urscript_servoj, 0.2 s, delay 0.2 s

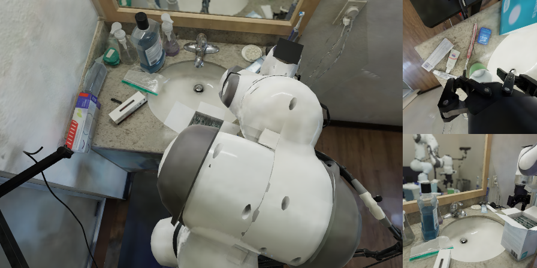R joints 9 -1 -29 -146 -2 144 2, 422 -152 94, -2 1 -100, 37 93 0, 88. Camera 43 26 909, 33 1 -94, 8 -100 1
servoj([0.1565, -0.0188, -0.5069, -2.5457, -0.0363, 2.5198, 0.0324])
rq_move(0)

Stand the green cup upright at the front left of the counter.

servoj([0.1578, 0.0847, -0.4959, -2.5076, 0.0506, 2.5914, -0.0237])
